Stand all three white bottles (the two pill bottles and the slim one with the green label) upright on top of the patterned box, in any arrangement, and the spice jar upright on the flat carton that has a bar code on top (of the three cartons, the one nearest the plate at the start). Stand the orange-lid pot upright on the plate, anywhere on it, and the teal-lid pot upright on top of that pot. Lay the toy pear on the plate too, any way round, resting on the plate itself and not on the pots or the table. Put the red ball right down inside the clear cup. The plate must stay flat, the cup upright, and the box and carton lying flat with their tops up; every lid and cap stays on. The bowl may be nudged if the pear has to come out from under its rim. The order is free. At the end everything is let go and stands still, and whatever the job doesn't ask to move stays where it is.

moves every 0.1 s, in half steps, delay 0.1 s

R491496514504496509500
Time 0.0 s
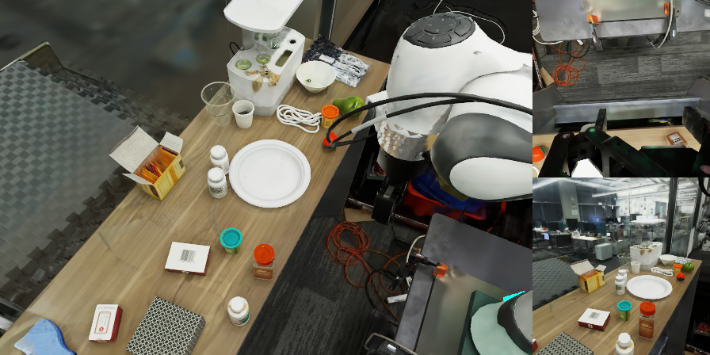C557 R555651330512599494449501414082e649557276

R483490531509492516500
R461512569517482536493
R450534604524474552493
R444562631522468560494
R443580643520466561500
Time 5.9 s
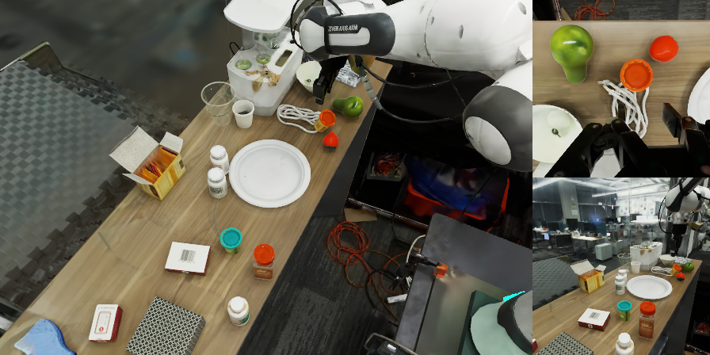C557 R535682431496600501451499413038e583579326

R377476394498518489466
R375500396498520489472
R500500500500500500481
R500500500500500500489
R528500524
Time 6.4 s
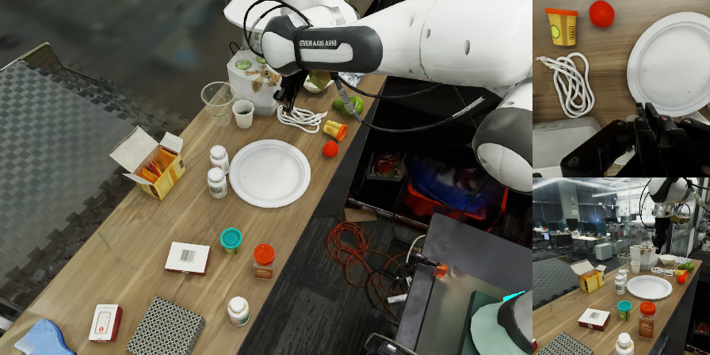C557 R513676415495600500448497415001e581576318

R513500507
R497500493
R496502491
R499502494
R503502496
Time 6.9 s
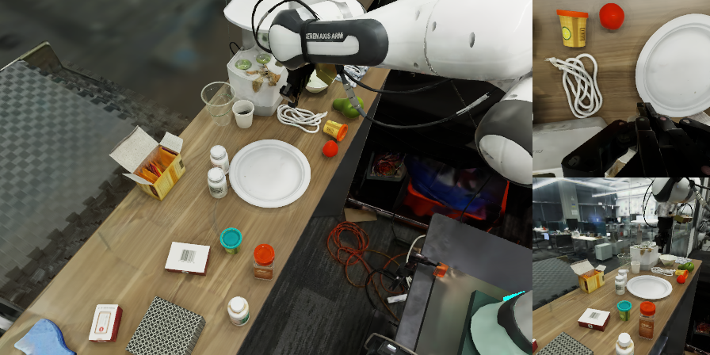C557 R515675417494600499448496415000e582576320

R504502499
R504502499
R515506495501506496500
R526512491500510498500
R555536481504534499540
R583556473506558501540
R600570464508578502540
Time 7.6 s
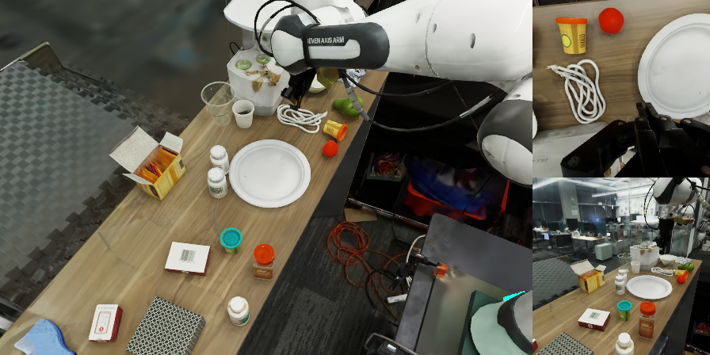C557 R518678417495600501440498420005e582575319

R608574455508588502540
R606572451509592504540
R607572449509594504540
R591560454507576504535
R578550461505558503527
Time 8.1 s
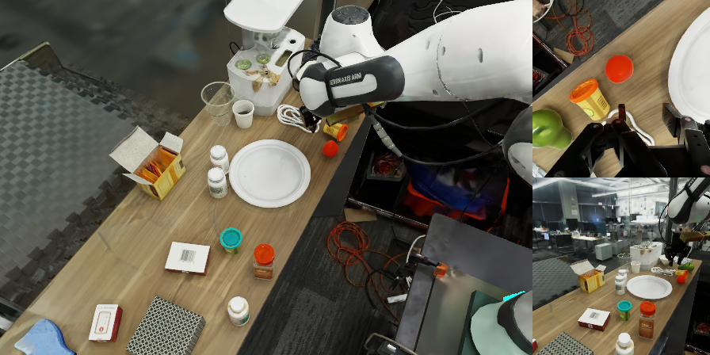C557 R536693411498599510408502461045e585571313

R550526474504534503519
R528508485501520504511
R514496493499510504500
R507492497499508504500
R504492499499506504500
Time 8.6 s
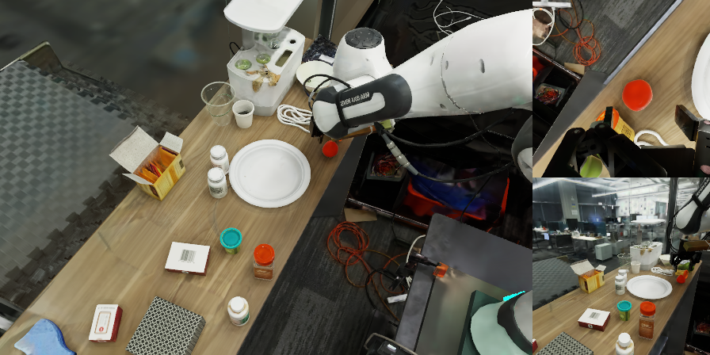C557 R543698408500599512402503478068e585569311

R505494497
R505496497
R503498496
hold
hold
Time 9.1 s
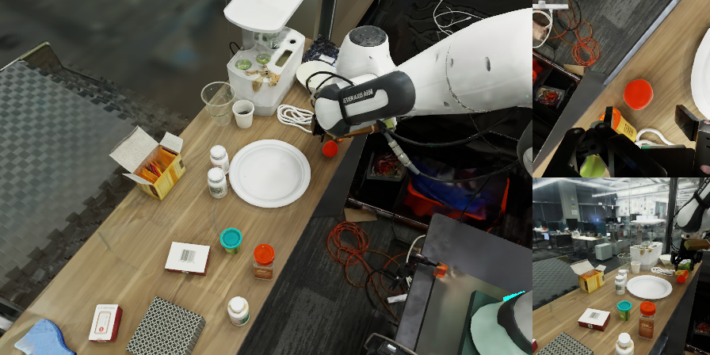C557 R544697407499599512402501481068e586569310

hold
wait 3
R499530506
R500560508502498500500
R500580510
R501594515
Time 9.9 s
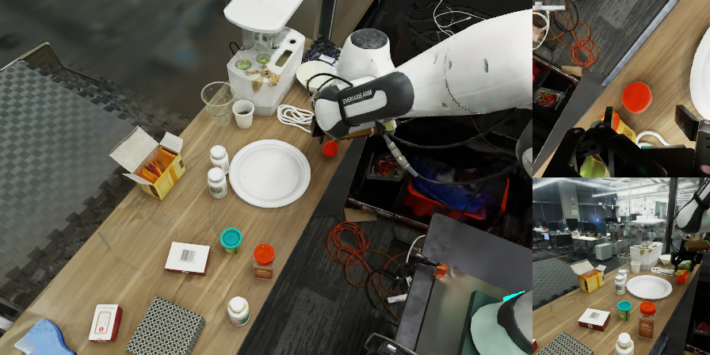C557 R544700407497599511402499482068e585569311

R501574515
R499550516
R495526515
R492512517
R490508516
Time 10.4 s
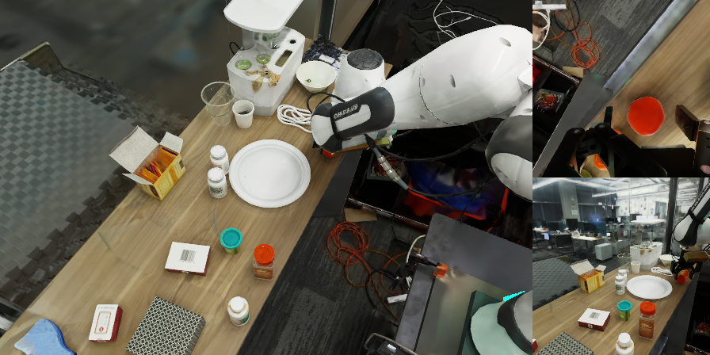C557 R545709407499599512402501482068e581574313

R493510515
R495510513500496500460
R498508510500498500460
R499506506500498500460
R498502502500500500460
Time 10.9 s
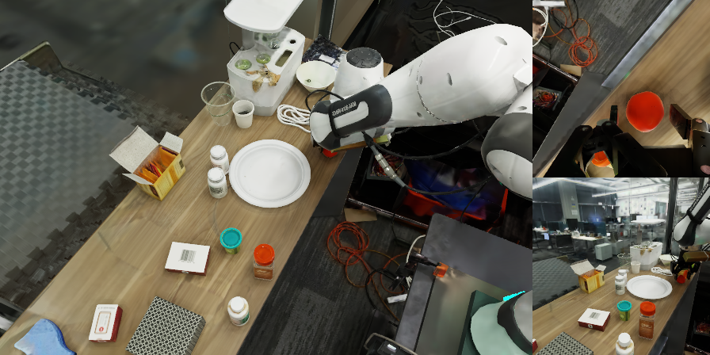C557 R544710409498599512402500480053e581574315

R501474494500500500460
R504450489500500500460
R498396491502500500463
R492350488504498501463
R468318489508500502463
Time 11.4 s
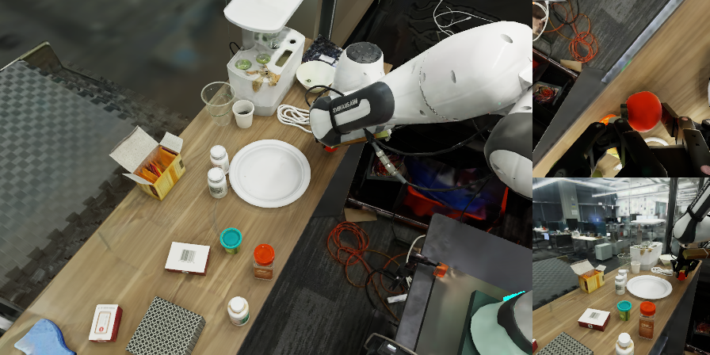C557 R543704411498599515402501478037e582573313

R447308489509500504490
R414330502513500507490
R388356517517500506490
R366398533520500502490
R349432546522500501490
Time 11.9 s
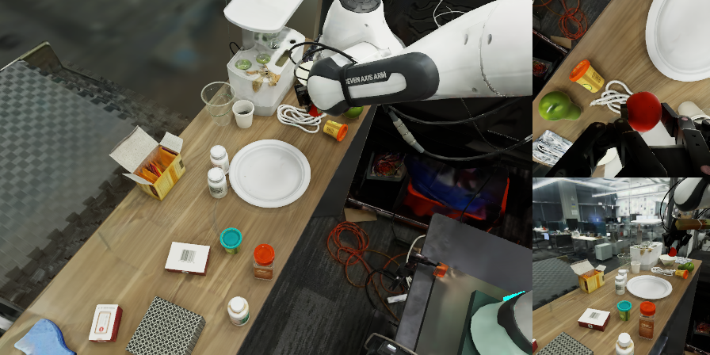C557 R527672414491596525403498475037e590565306

R337468556525502499490
R327496564527502498490
R323520573527502498490
R320530581529502500490
R322548589528502504490
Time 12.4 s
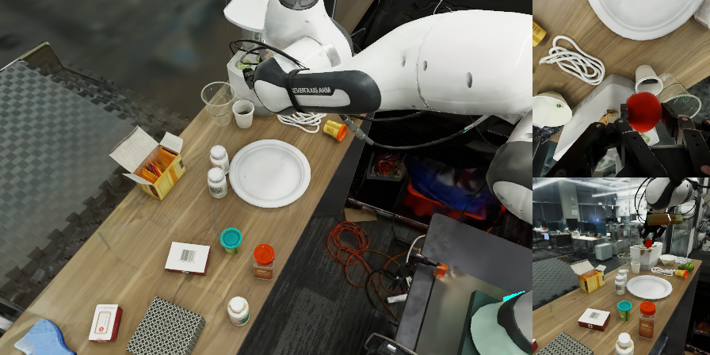C557 R496665422487591539404499471037e577576308

R323562594525502505490
R352584590522502505490
R380598585520502504490
R420590567514502503490
R447570550509502504490
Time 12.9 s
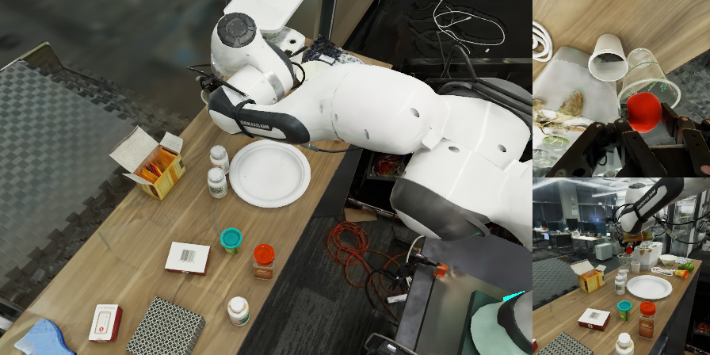C557 R471680434485586549405501470037e561601318

R465532531507502504490
R474502517505504503490
R478482508503504505490
R483476503
R490480500
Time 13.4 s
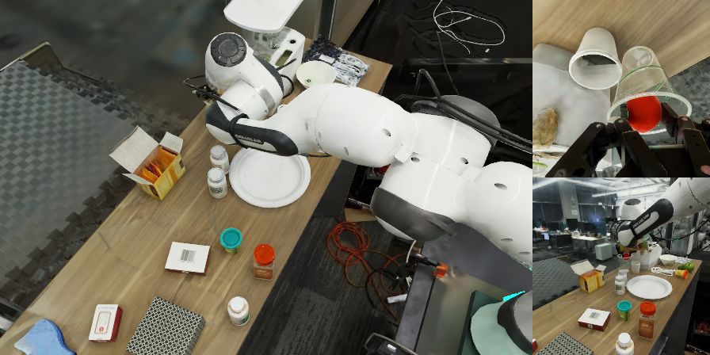C557 R467689440484584552405501469037e559613324

R494484501
R496490499
R500494498
hold
hold
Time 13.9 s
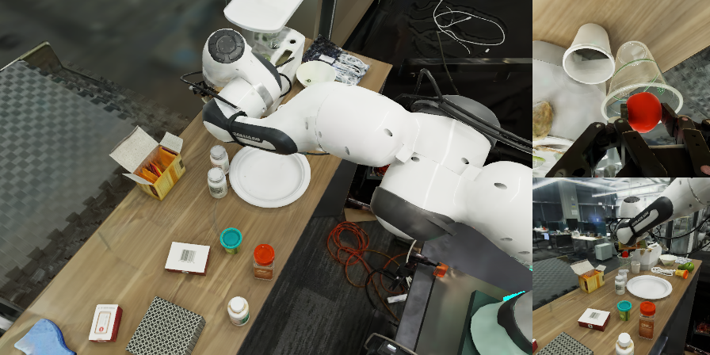C557 R465687439484584552404499471037e559613324

R504500501
R504500503
R504498503
hold
hold
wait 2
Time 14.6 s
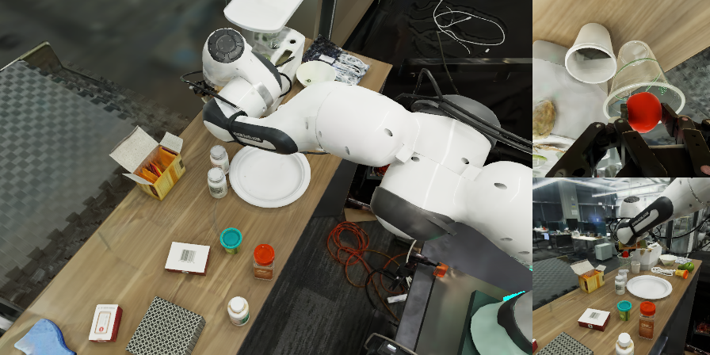C557 R465687440484584552404500471037e559613324

hold
R497516504
R494530509
R493540513
R492544517
R492538517
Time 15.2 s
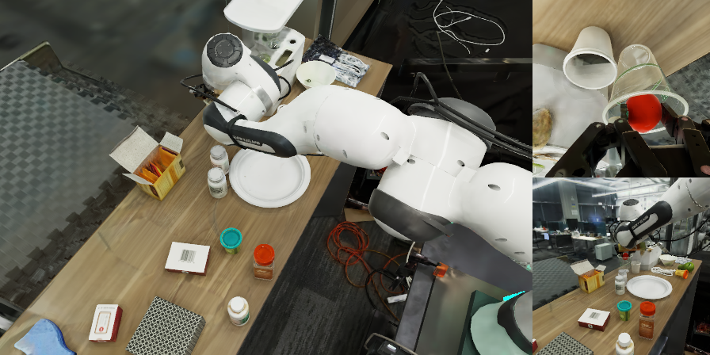C557 R465690440485584552404501471037e558616325

R491530514
R492518511
R491508506
R493500505
R493500503
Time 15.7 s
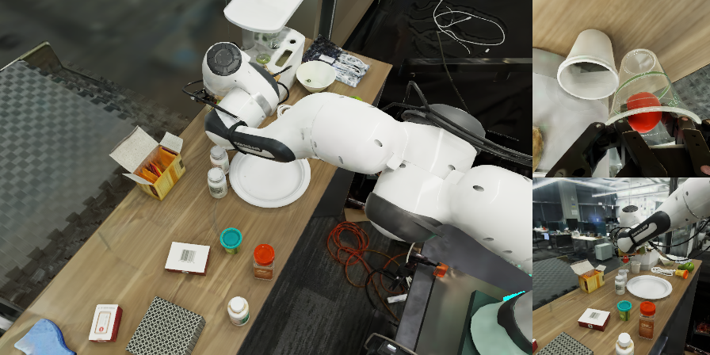C557 R465695442486584553404502471037e558621327

R496500501
R496500501
hold
hold
hold
